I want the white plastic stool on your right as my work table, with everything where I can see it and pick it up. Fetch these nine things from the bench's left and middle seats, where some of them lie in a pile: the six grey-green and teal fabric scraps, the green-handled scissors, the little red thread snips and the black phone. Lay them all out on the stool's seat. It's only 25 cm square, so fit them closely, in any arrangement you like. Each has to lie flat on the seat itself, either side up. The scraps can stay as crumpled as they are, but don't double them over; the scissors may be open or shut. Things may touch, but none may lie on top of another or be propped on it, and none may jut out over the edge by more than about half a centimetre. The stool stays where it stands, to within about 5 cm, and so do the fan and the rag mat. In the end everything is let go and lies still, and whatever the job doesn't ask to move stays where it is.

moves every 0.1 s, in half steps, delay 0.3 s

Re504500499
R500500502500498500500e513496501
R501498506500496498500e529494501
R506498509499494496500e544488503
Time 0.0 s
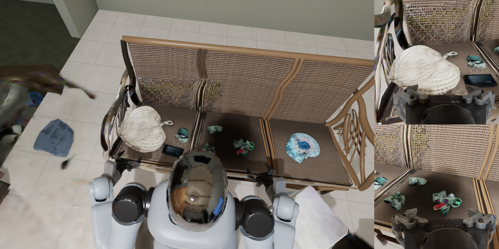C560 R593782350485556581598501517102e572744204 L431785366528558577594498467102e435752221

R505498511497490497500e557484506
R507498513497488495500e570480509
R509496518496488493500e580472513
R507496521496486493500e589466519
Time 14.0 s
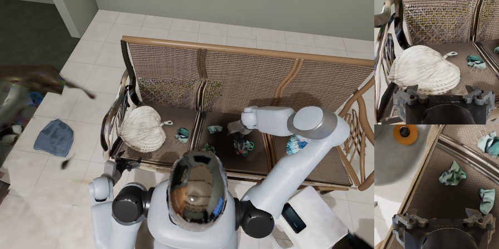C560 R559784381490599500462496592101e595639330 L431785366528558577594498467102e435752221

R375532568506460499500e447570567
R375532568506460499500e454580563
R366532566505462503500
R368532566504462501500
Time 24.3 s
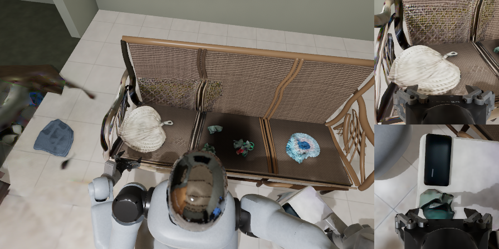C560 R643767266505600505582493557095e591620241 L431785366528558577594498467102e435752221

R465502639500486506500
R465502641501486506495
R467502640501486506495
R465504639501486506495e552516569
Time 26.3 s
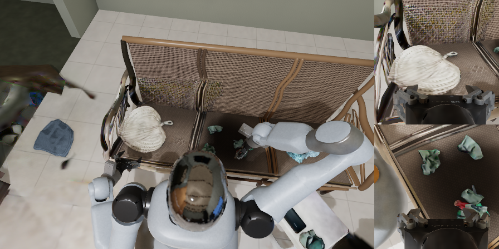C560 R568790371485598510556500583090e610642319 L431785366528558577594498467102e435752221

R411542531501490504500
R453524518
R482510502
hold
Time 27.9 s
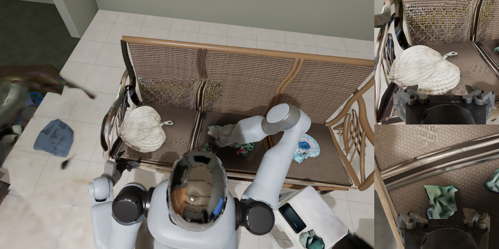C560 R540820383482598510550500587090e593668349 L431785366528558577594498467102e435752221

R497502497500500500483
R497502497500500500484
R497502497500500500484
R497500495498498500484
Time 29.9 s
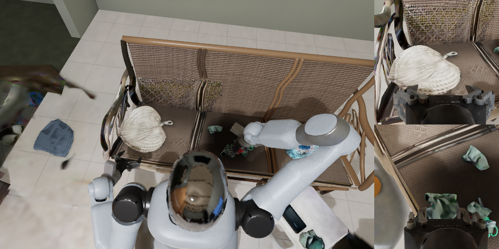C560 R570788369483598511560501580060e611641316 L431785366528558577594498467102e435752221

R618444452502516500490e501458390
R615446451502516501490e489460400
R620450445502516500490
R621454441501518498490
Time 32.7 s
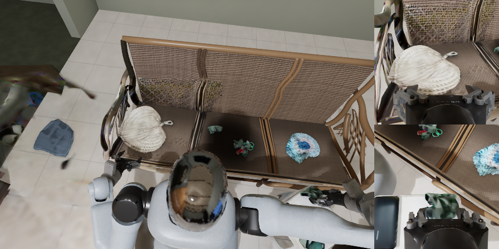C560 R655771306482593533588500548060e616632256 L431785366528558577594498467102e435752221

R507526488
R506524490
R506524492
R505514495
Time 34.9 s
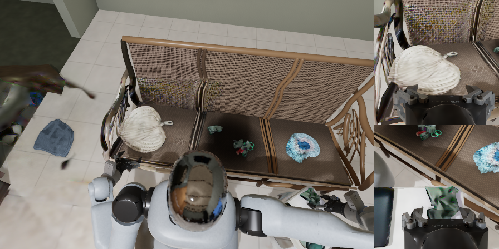C560 R657778302478590538588501548078e620638254 L431785366528558577594498467102e435752221

R425468595492472494492
R419492603490468494492
R412504609492466494491e502486565
R414508608492466492495e503490571
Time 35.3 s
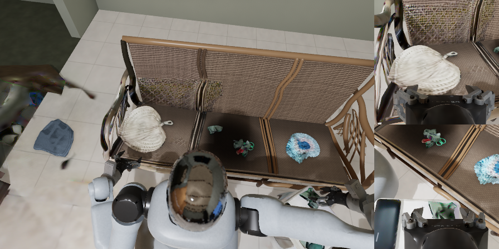C560 R650766313479592532582500557077e615631257 L431785366528558577594498467102e435752221

R410514601490466492494
R409514605492466494500
R408520603495466495495
R408522601496466493500
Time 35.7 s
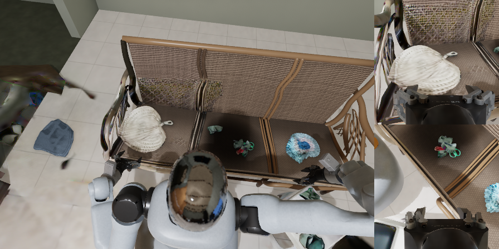C560 R634767334478595521568499574067e615629268 L431785366528558577594498467102e435752221

R407528598496466493500e503516604
R407530598495466495500e494516617
R412534594494468493500
R415536596496468493500
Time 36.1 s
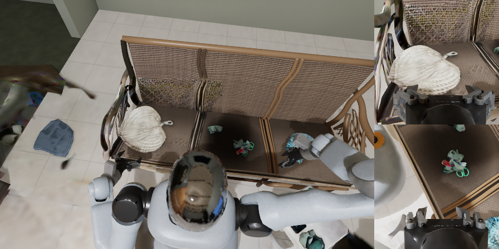C560 R617771355480597513549499587063e617632285 L431785366528558577594498467102e435752221

R412540592497468495500
R412542594499468494500
R412542594499468494500
R412542594499468494500
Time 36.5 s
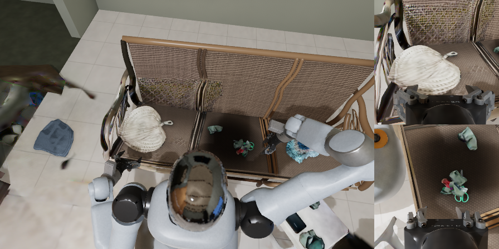C560 R600778373482598506528500596063e613637308 L431785366528558577594498467102e435752221

R412542594499468494500
R412542592499468494500
R412542594500468494500
R415542596500468494500
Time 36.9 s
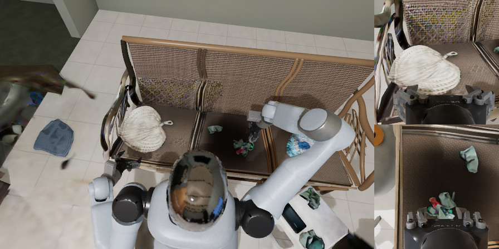C560 R583786392486599501506500600063e601644330 L431785366528558577594498467102e435752221

R415542596500468494500
R413542598502470493500e438586567
R426536582503474495500e457582550
R433530568502480500500
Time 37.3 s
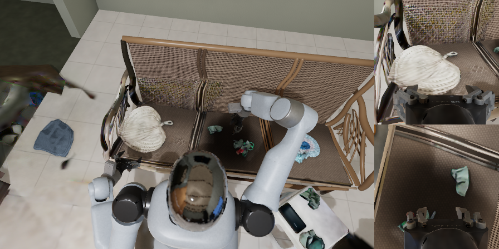C560 R566793411491600498482500598063e587656346 L431785366528558577594498467102e435752221

R464516538500490500500
R487506516
hold
hold
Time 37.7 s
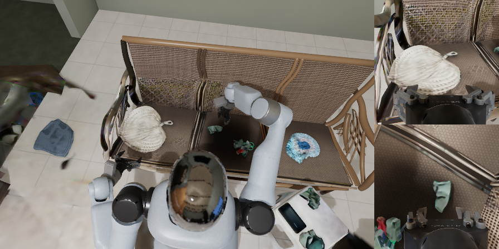C560 R553799423493600498468500595063e578667355 L431785366528558577594498467102e435752221

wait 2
R494524500
R489548497
R484570492
R486578493e509568512
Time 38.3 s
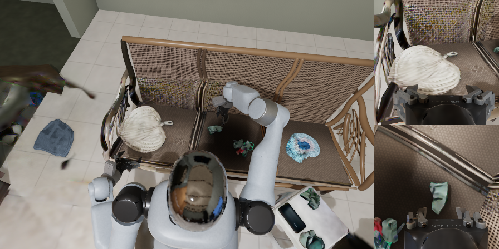C560 R554800424493600498468500595063e577671356 L431785366528558577594498467102e435752221

R493568496e518566508
R486554495
R491544498
R494542501
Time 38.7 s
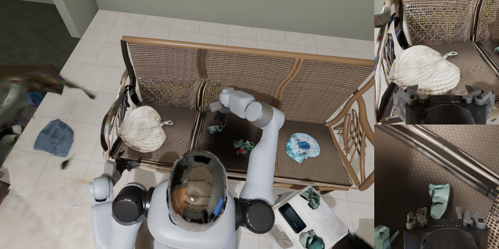C560 R552814423494600498468500595063e577679358 L431785366528558577594498467102e435752221

R496526499500498500465e508528500
R498508500500498500465e512516499
R494498501500500502475
R497498503500500500483
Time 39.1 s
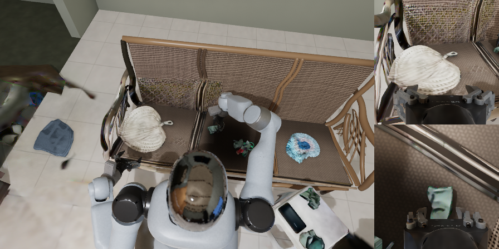C560 R551822422494600498467500594053e578686359 L431785366528558577594498467102e435752221

R498500500500500500483
R498500500500500500483
hold
hold
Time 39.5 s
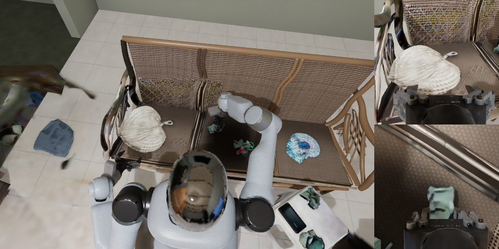C560 R551821423493600497467500595046e579688359 L431785366528558577594498467102e435752221

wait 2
R500466500
R500432500
R515394492502506501490
R529376476502510501490e566404459
R558398442502520500490e592410440
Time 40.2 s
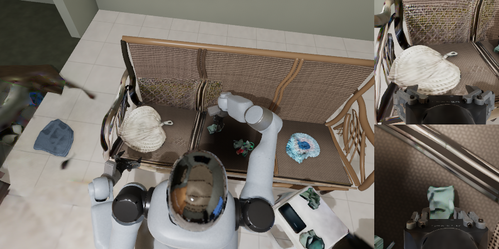C560 R550816422494600497467501594046e582683357 L431785366528558577594498467102e435752221

R571426420500528502490
R582448401499530502490
R589452402500530500490
R588452400500532500490
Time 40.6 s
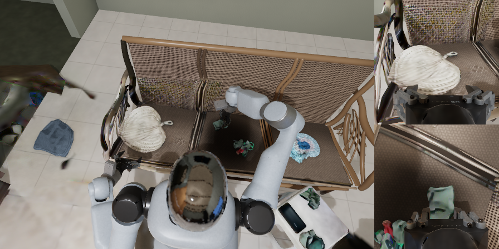C560 R561797413493600499481500598046e595667347 L431785366528558577594498467102e435752221

R586452400499532502490
R587452402499530502490
R587452404500532500490
R587452404500532500490e555462373
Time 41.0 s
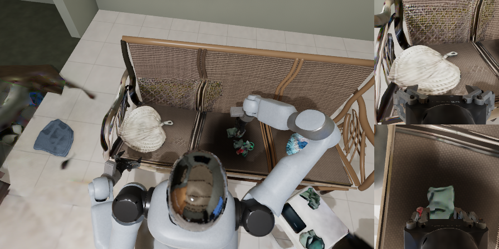C560 R579787394493600500504500600046e613656328 L431785366528558577594498467102e435752221

R587452404502532501490e545466367
R588452406502532501490
R585454402500532502490
R581458402502534501490
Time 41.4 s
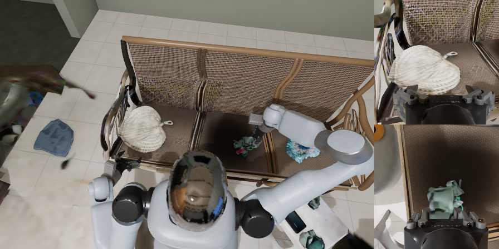C560 R597778375494600502526500596046e626650303 L431785366528558577594498467102e435752221

R578462398502534501490e486462371
R570466392502534501490e460438388
R581470385500536498490
R568480378500536500490
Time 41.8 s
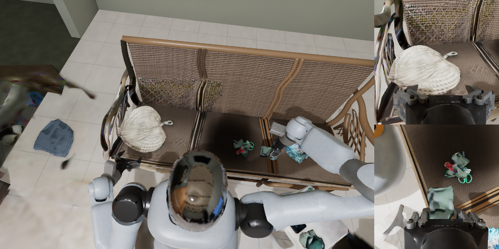C560 R613770354493600503548500588046e629646276 L431785366528558577594498467102e435752221

R562484375500534500490e430442417
R552490370500534500490e423444431
R553496365500536500490
R542504364500536502490
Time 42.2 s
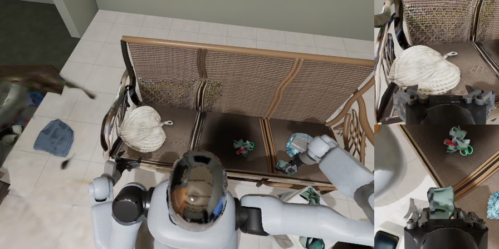C560 R628766331495600505567500574046e619635257 L431785366528558577594498467102e435752221

R538508365500534500490
R529508384500530502490e450474473
R523508403499524502490e462480489
R515506445498514500490
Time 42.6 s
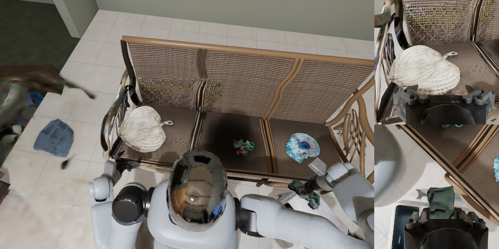C560 R638765305497600506583499556046e606628246 L431785366528558577594498467102e435752221

R508502482
hold
hold
hold
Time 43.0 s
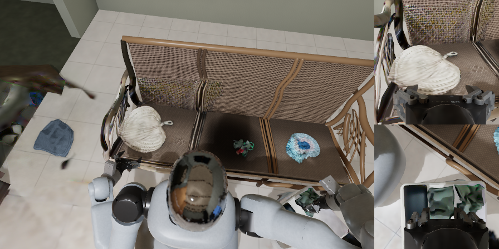C560 R641766293497600506588500547046e601625243 L431785366528558577594498467102e435752221

R502526500
R502550501
R496558499
R497550497
R499538496
R500532498
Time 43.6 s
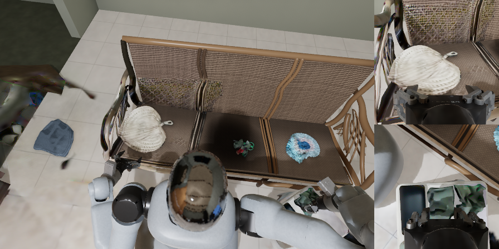C560 R641774294497600507588499547046e606628244 L431785366528558577594498467102e435752221

R500518498498500500514e514504515
R500506498498500500509e505498513
R500500500500500500507
hold
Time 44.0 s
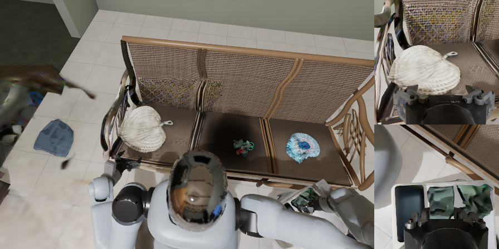C560 R641780293497600506588500547047e610631245 L431785366528558577594498467102e435752221

hold
hold
hold
hold
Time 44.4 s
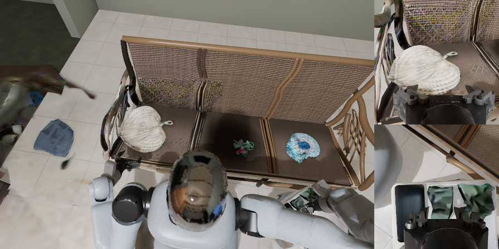C560 R641780293497600506588500547055e609630246 L431785366528558577594498467102e435752221

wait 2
R500468500
R500434500
R490428542500478498500
R477440582500458500500
R463470614502444500496
R466494626501438498500e542508568
R454510631500436502495e554516585
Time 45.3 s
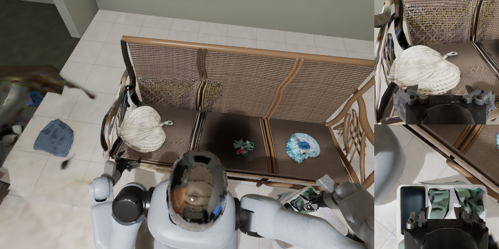C560 R638767300495600505581501558055e606626248 L431785366528558577594498467102e435752221

R457514626498436500500
R455520625498434500500
R451524626500434500500
R449530624500436502500
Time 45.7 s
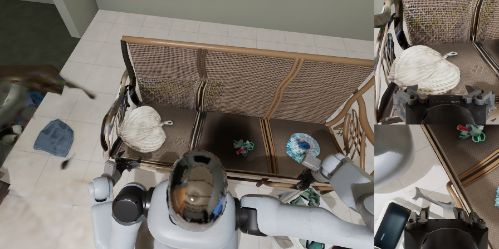C560 R631767325494600503548500588050e614630261 L431785366528558577594498467102e435752221

R446536621500436502500e533542622
R445544619498436500500e515538634
R446550613498436499500
R443558609498438500500
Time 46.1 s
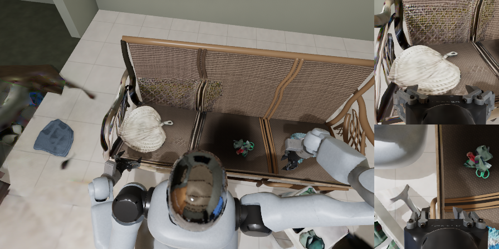C560 R621772350493600501503499600050e623638281 L431785366528558577594498467102e435752221

R442562605498438500500
R443564601498438499500
R443566601498438499500
R451558586498448499500
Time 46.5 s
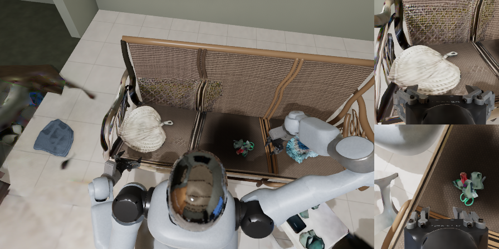C560 R610782372494600497458500591050e621646307 L431785366528558577594498467102e435752221

R460550572500460498500
R481528538500480500500
R493510512500494500500
R504502501
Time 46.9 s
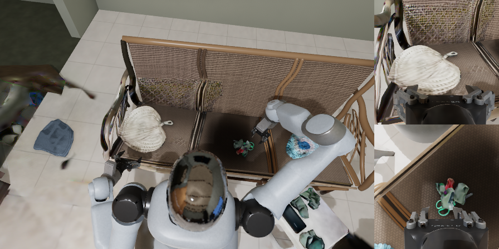C560 R600793390497600494427501568050e614654327 L431785366528558577594498467102e435752221

hold
hold
hold
R500524500500502498500
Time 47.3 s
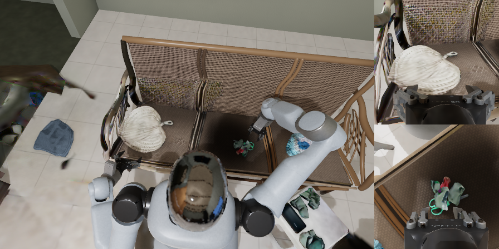C560 R599794391497600494425501566050e611657332 L431785366528558577594498467102e435752221

R498550500501506496500
R495572497499506496500
R495580495499504496500
R499570496
R499556494
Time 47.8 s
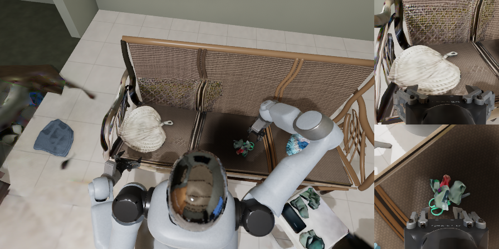C560 R599802392498600495427502569050e611661335 L431785366528558577594498467102e435752221

R500546498
R500542498
R500526498500500500464
R500508500500500500464
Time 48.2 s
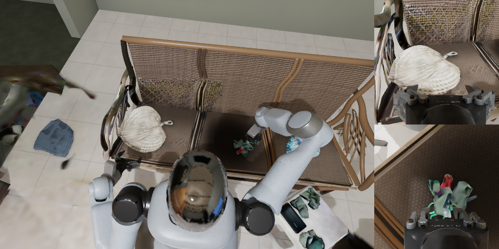C560 R599814391499600495428503569050e609667339 L431785366528558577594498467102e435752221

R499500502500500500474
R499500502500500500483
R499500502500500500483
R499500502500500500483
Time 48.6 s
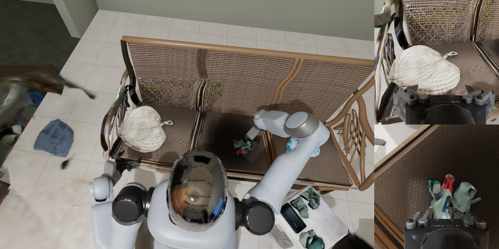C560 R599818391499600495428503569032e609670340 L431785366528558577594498467102e435752221

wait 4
R500466500
R500434500
R508398492502506500490
R516380475503514497490
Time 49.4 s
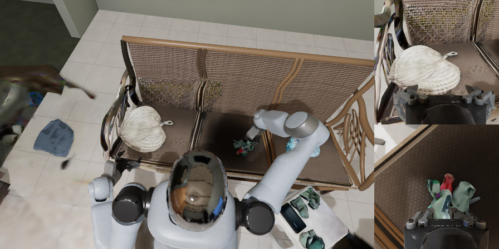C560 R599816390499600494428504569032e609667339 L431785366528558577594498467102e435752221

R534390448507532496490
R545406423509546496490
R553422398505552495490
R551424399505552495490
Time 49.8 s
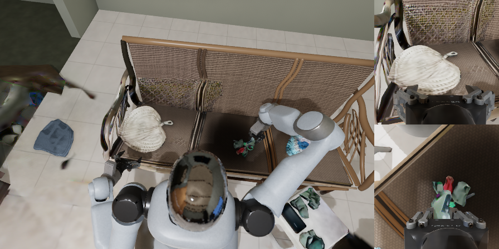C560 R602795387501600497437503578032e614655327 L431785366528558577594498467102e435752221

R555430400506552492490
R557434399506554492490
R559442397504556493490
R563448396502556493490e486456388
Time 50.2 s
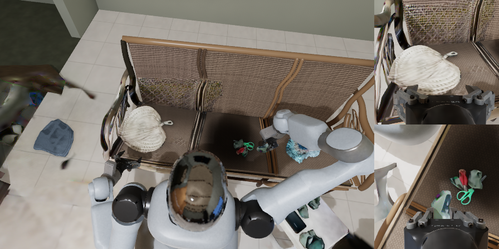C560 R614780367506600500471502596032e621642303 L431785366528558577594498467102e435752221

R566456395502556493490e473456402
R575460395501556489490
R578472390500556490490
R578478390498556490490
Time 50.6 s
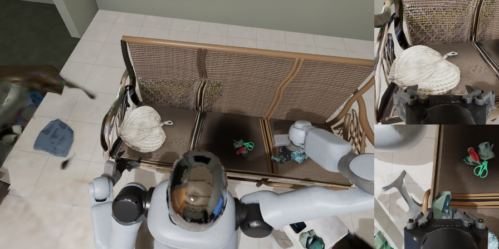C560 R627770346511599498512501599032e621635280 L431785366528558577594498467102e435752221

R580488391496558493490
R582494393496556493490e473478474
R589500393496556491490e477482489
R590502389494556491490
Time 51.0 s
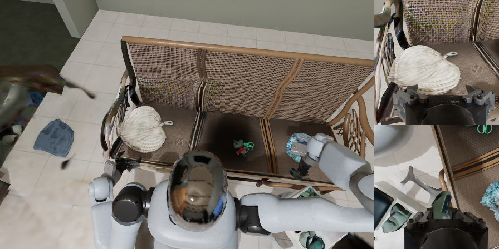C560 R642765325515599491550501587032e615629268 L431785366528558577594498467102e435752221

R588504389492556494490
R589504393492554494490
R574506409495546495490e506502523
R562506425495538495490e504500534
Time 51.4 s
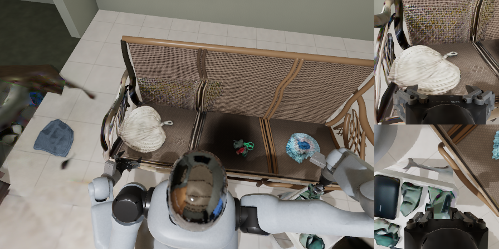C560 R659765304514597482580500560031e613627266 L431785366528558577594498467102e435752221

R537502451493520498490
R516500480498506499490
R501502496
hold
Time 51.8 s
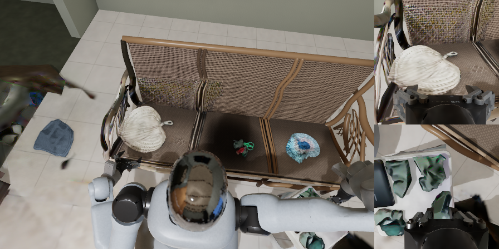C560 R671766290511596475592499538031e614628268 L431785366528558577594498467102e435752221

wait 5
R498526500
R498550500
R494556500
R496548499e521518534
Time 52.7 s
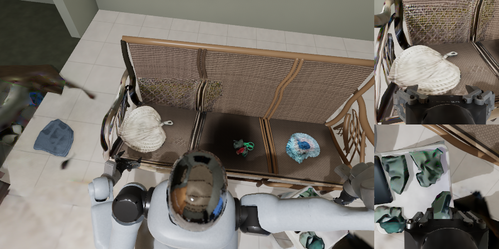C560 R672767289512596476592498538031e615629269 L431785366528558577594498467102e435752221

R498536500e514512538
R501526496
R502514500498500500514
R502504501500500500510
